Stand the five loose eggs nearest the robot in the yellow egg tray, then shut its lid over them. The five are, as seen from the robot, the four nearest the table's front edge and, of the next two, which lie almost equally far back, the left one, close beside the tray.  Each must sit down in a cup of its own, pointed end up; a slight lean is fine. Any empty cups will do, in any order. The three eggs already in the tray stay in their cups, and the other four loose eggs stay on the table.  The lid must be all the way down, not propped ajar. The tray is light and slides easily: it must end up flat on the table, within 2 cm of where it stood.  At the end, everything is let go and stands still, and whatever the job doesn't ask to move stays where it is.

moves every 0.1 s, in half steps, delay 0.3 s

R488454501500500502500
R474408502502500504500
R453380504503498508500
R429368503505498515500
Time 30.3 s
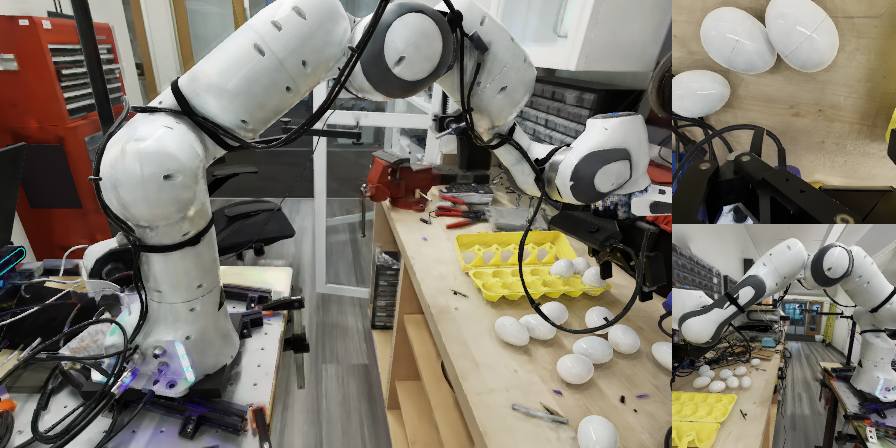C526 R646607396532594487493516599088e517501385

R403380505506498519476
R387396507508496521476
R373416508508496523479
R363428507510496523489
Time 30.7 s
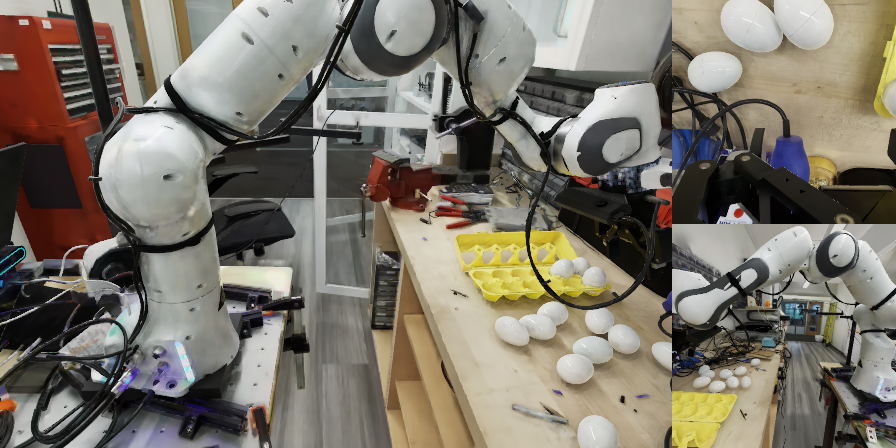C526 R642588397529595488493514599080e511491384

R361442507510496521500
R363450507508496521500
R377462505506496517500
R379466505506496517500
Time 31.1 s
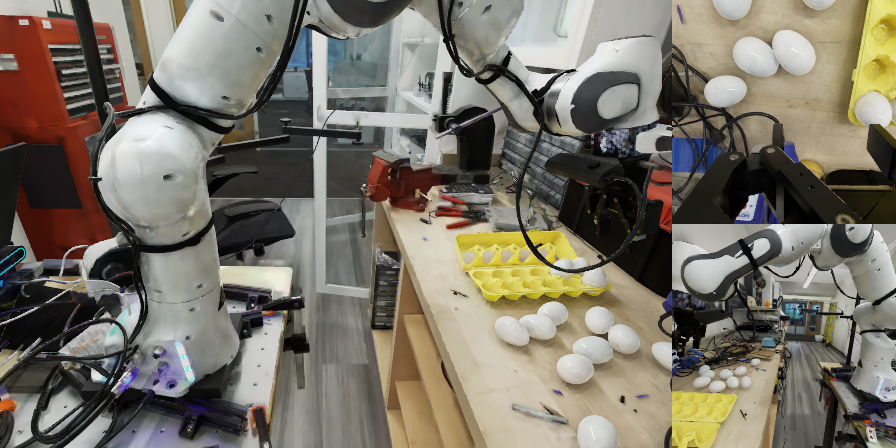C526 R630579398522597491492511599064e504480382

R379470505508496517500
R381472507509496515500
R405476505507496511500
R413480504505496511500
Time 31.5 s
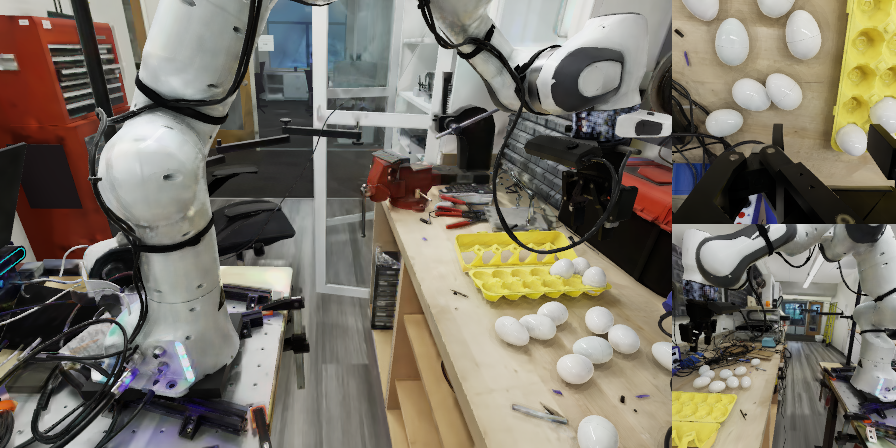C526 R616575399516599494490508599064e496471380

R421484503505498511500
R425486503505498509500
R433486504505498509500
R439486504505498507500
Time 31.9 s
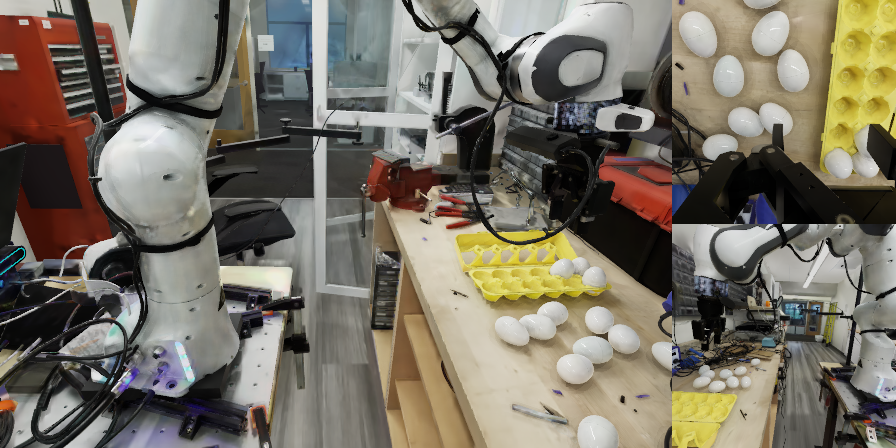C526 R606573399512599496489506599064e489466378

R445484505503498506500
R449486505503498506500
R453486506503498506500
R455486504503498506500
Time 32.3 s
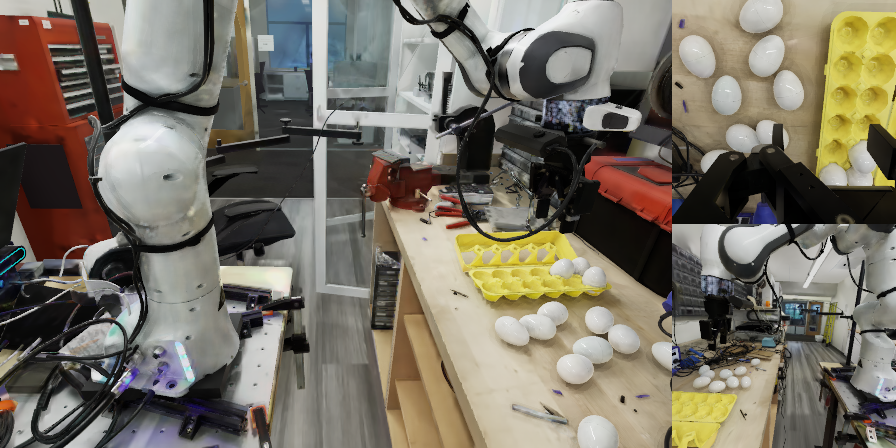C526 R601572399510599497489505599064e486464378

R455486504503498506500
R462486502504498504500
R468488503
R474488504
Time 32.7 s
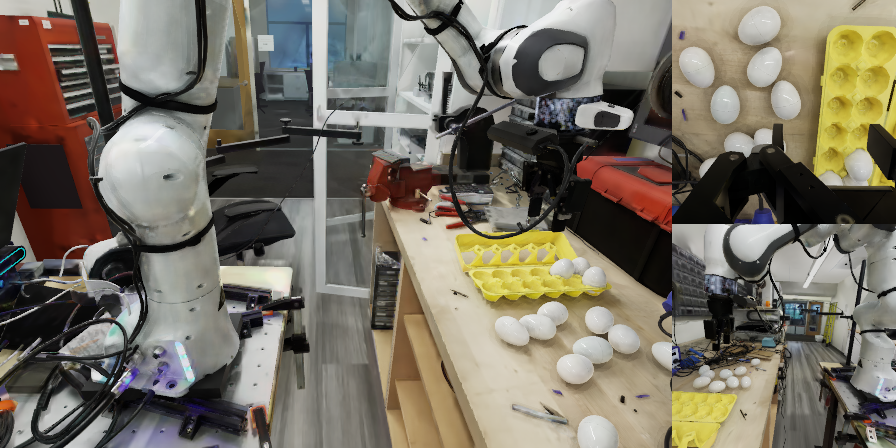C526 R597572400508600497489504599064e484463377

R476490504
R478490504
R480490504
R482490502
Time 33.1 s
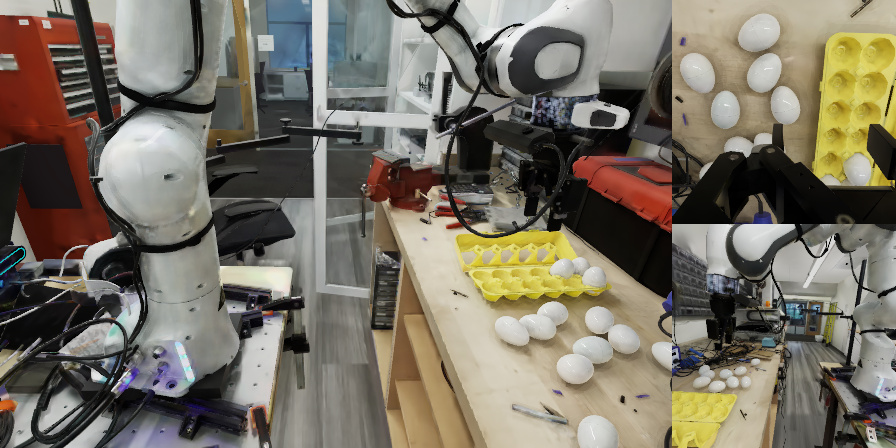C526 R596572400508600497488504599064e482462377

R486492501
R492494499
hold
hold
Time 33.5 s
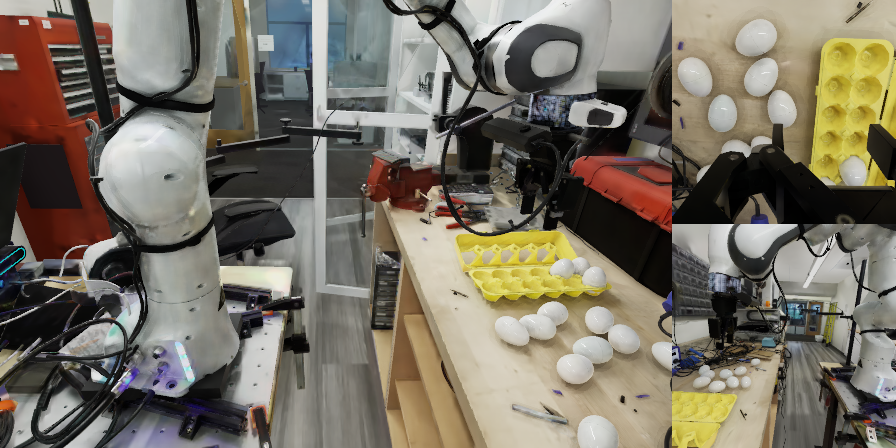C526 R594570400507600498488503599064e481461376

R502504500
R504504500
R504502500
R504502500
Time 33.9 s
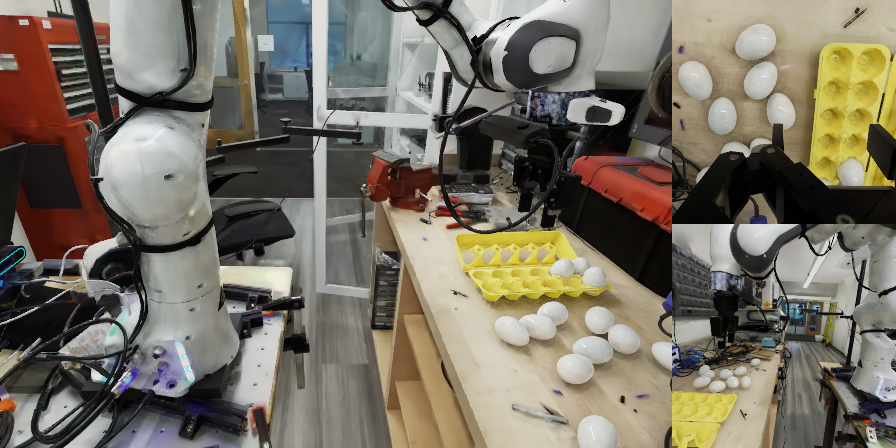C526 R593570400507600498488502599064e480461376

R504502500
R504502500
R504502500
R504502500
R504502500
R504502500
R504502500
R504502500
R504502500
R504502500
R504500500
R504500500
R506500501
R504500500
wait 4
R502478500
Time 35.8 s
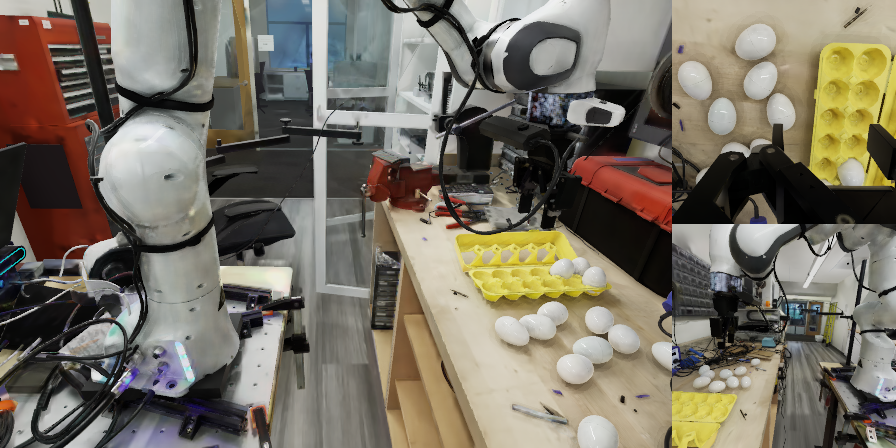C526 R593570400507600498488502599064e480461376

R502456498
R505444494502498496500
R501438490503496494500
R500448484503492488500
R498458480505490486500
R502480474506488482500
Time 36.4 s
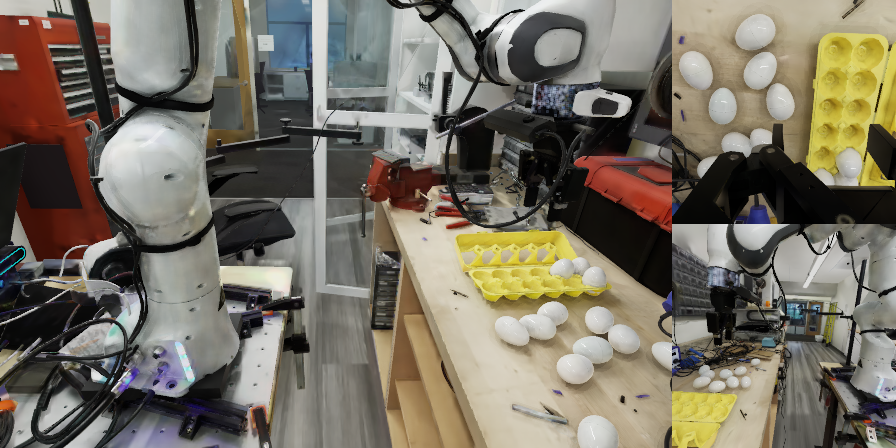C526 R597564401510599499487502599064e479460376

R503502470508488479500
R505530466508486477500
R503550464508486477500
R501570466506488478500
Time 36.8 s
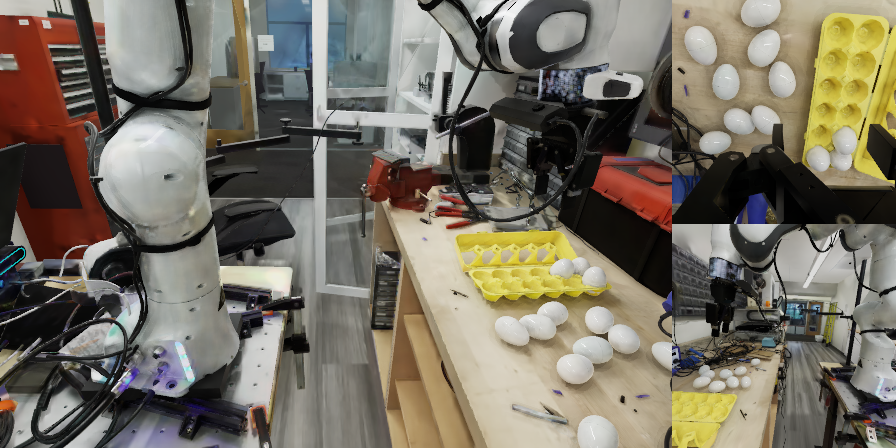C526 R600561399518598502482501598064e478459375

R503582468506488480500
R502578476505490484500
R504582480503490486500
R507584485503490486500
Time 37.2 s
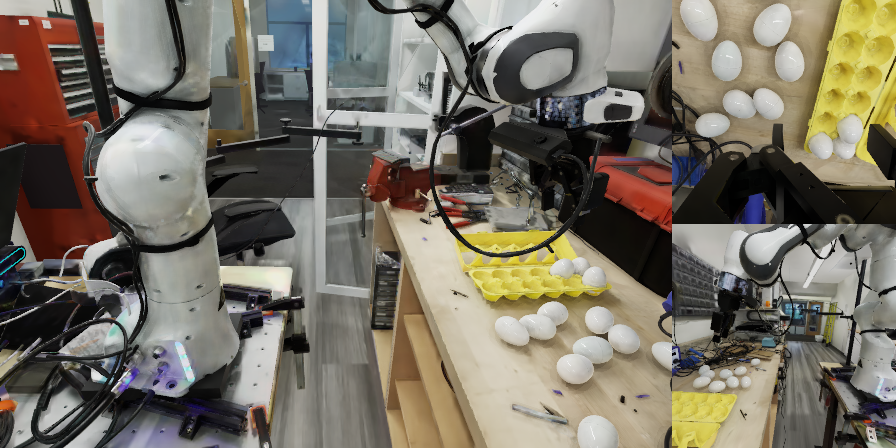C526 R603571394529595508476500597064e480460374

R507590487503490484500
R503568490503492488500
R503572490503492488500
R503568492503492488500
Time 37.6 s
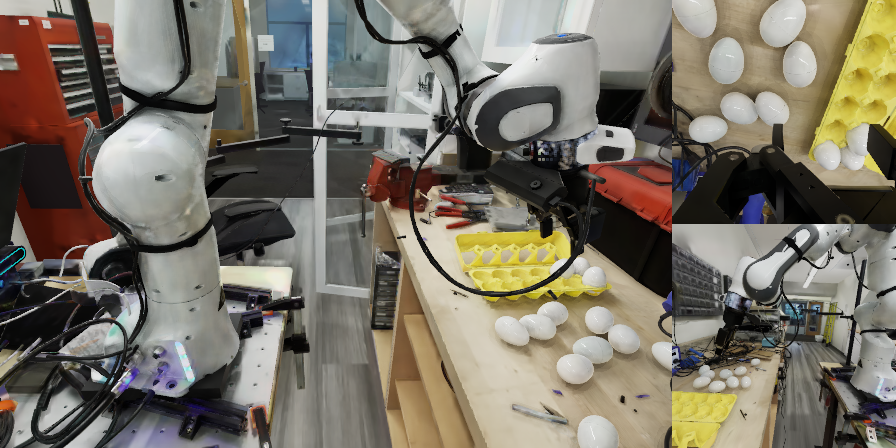C526 R605584392535593511472499596064e485463374

R503568494503492486500
R503564492503494488500
R501544494503496492500
R500534496503496492500
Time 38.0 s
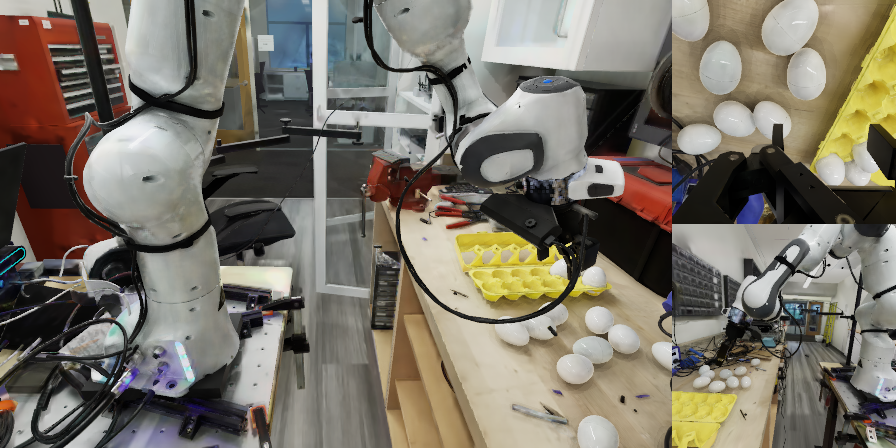C526 R606595392539591514469499595064e492468373

R502526498503494490500
R502522500503494490500
R500522498503496492500
R500518498501496492500
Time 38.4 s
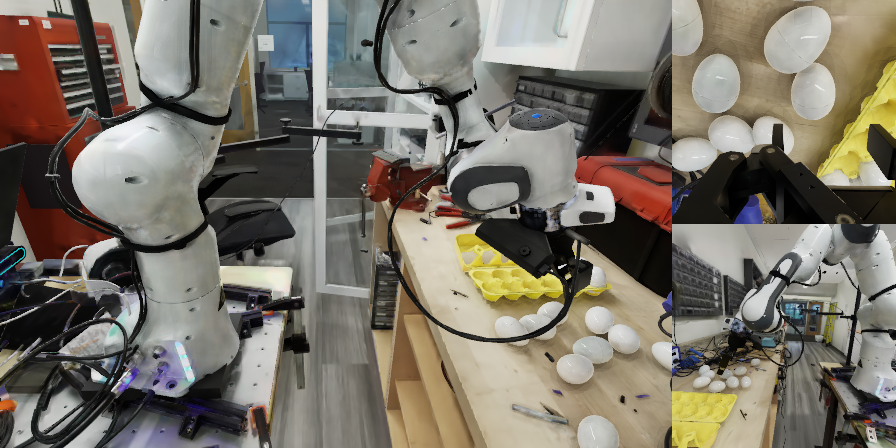C526 R607602391542589516467499594064e497471370

R500516500501496492500
R500514502501496492500
R500514500501496492500
R500508498501496494500
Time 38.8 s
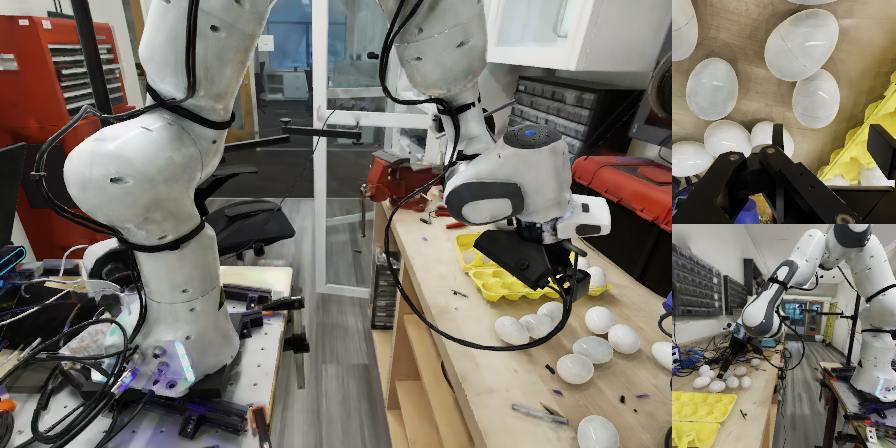C526 R607605391544588517466499594064e500474367

R498502498
hold
R500492502
R500492502
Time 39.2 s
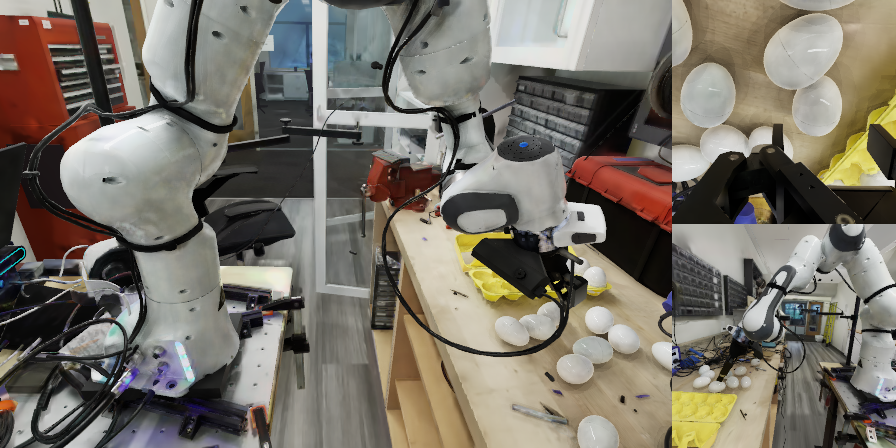C526 R607608391545587517465500594064e502476365

R500492502
R498494500
R496498498
R494500497
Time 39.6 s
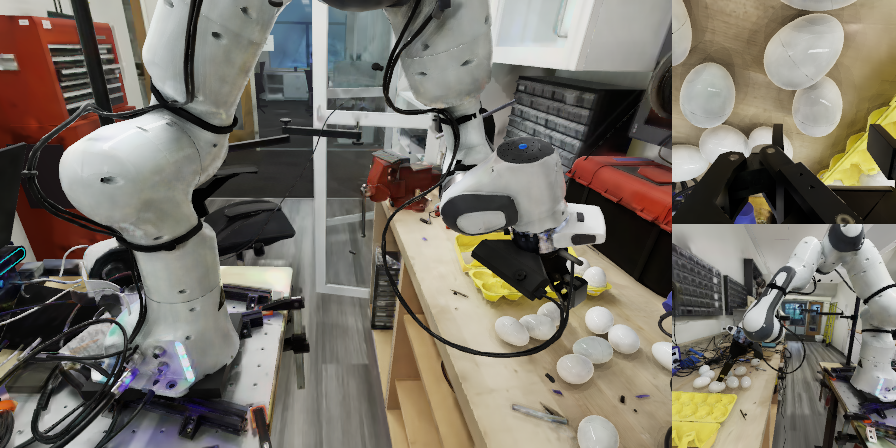C526 R608607391546587518465500593064e502476365

R494500497
R494500499
R496500500
hold
